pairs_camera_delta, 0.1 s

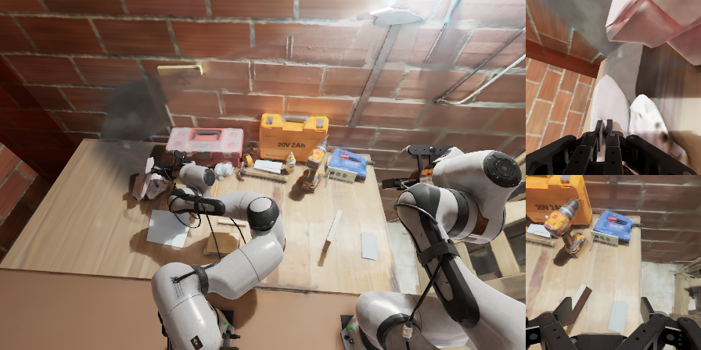R 424 36 806, 0 13 99, 100 2 0, 89. L -515 -20 1219, -85 -9 51, 45 38 81, 9. Camera 1047, -1 -62 -79

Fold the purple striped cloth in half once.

L: position x=-4 y=+6 z=+1 rotation rx=-0.3 ry=+0.0 rz=-2.4 grip=-9
